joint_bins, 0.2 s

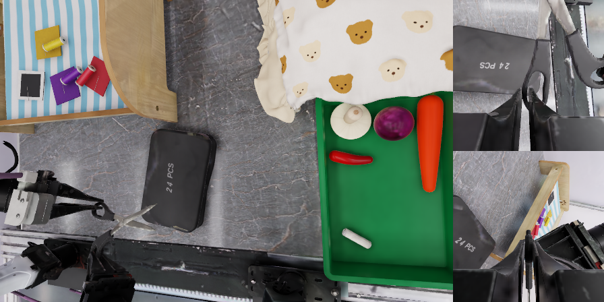R joints 79 58 51 -24 1 -82, 99 19 258, 17 85 -50, 24 46 86, 10. L joints -34 85 80 -60 48 41, 198 40 232, -18 -78 -60, -97 5 23, 7. Camera 301 -349 675, -1 29 -96, 1 -96 -29

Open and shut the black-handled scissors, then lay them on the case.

119 123 127 125 107 124 0 127 128 128 128 128 127 0
